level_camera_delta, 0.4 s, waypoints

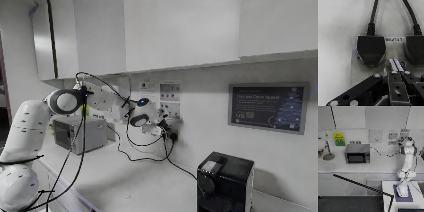R 60 319 1068, 46 68 58, -79 0 62, 0. Camera 554, 0 13 99, 100 1 0

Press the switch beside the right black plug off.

R512496518501500500499
